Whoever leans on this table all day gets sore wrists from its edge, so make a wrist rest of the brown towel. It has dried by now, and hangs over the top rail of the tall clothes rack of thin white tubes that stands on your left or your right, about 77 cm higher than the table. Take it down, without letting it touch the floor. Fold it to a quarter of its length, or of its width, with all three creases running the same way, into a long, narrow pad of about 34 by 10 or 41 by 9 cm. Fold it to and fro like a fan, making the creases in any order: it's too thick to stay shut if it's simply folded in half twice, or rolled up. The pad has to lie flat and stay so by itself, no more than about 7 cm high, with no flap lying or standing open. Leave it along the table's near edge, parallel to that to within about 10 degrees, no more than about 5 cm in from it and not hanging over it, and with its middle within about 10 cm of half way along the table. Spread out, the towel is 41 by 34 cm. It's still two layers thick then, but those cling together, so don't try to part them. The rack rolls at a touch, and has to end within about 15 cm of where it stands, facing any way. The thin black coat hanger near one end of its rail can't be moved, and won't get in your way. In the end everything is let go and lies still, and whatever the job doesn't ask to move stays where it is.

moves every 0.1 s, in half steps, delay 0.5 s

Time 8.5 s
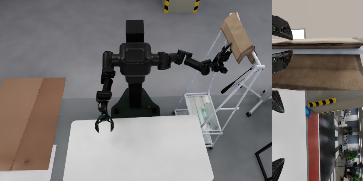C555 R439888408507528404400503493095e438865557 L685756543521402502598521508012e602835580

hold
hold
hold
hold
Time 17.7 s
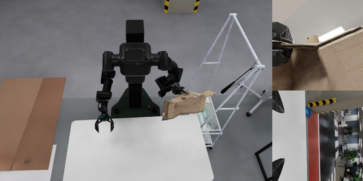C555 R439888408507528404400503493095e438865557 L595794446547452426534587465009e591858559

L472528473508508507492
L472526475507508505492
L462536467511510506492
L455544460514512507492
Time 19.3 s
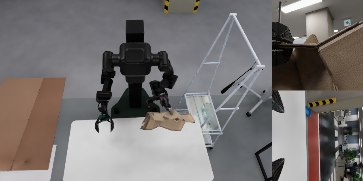C555 R439888408507528404400503493095e438865557 L567824421531486406510599488009e578867548

L466524476507508505492e504502471
L469524478507508505492e507500468
L457530472511510504492
L453538469513510505492
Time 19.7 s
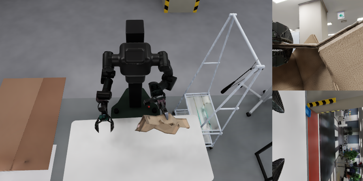C555 R439888408507528404400503493095e438865557 L558832414524496403506600497009e576868544

L467522478507506505492
L474518481507506503492e502500473
L474520483507506503492e508498470
L476516485507506503492
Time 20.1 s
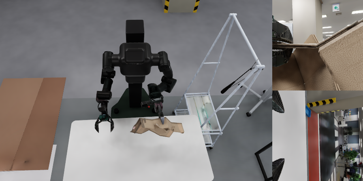C555 R439888408507528404400503493095e438865557 L551838410519503402503600504009e575869540

L479514486505504503492
L485508489502502502492
L486508491502502502492e508496480
L488506492502504502492e514496479
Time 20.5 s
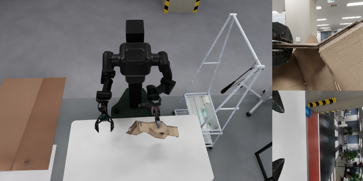C555 R439888408507528404400503493095e438865557 L544845405513511401500599511009e573869534

L488504492
L491504494502502500492
L491506494504502501492
L493502495
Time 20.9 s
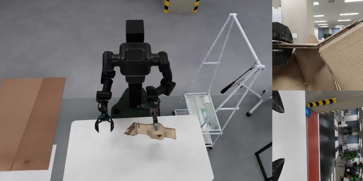C555 R439888408507528404400503493095e438865557 L541848403510515402499599515009e573869531

Le510496488
Le510496490
hold
hold
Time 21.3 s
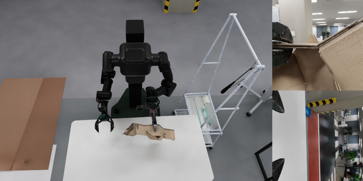C555 R439888408507528404400503493095e438865557 L538850402508517402499599517009e574869529

hold
hold
L481498516502516500492
L462498531504532499492
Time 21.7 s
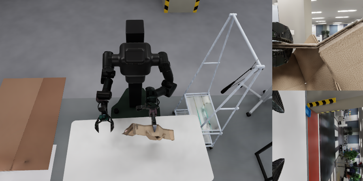C555 R439888408507528404400503493095e438865557 L538850401508518402499598518009e575868527

L457494540505538497492
L459492539505538497492
L461490539504536499492
L463492538504536499492
L463494536505536497492
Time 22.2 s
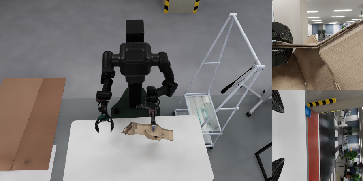C555 R439888408507528404400503493095e438865557 L534850403500519402500598519009e579867528

L467494536505536495492
L466492534505536495492
L468492533503536495492
L470492531503536495492
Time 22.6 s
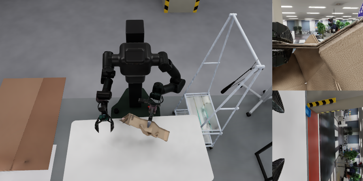C555 R439888408507528404400503493095e438865557 L524850411473524407506597523009e595860531

L474496530505536495492
L477496525505536493492
L478496523504536491492
L480496521504534489492
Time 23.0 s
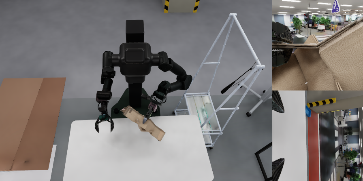C555 R439888408507528404400503493095e438865557 L516851419449530419515595526009e608850531

L480496521506534489492
L480498521505534487492
L481500518505534485492
L481500516505532485492
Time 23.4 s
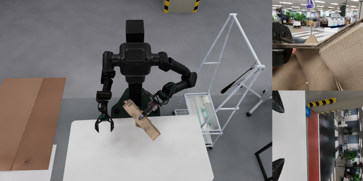C555 R439888408507528404400503493095e438865557 L507851428428536441527593524009e616840525

L480498512505532483492
L484498510504532479492
L485496507503530477492
L497502505503526475492
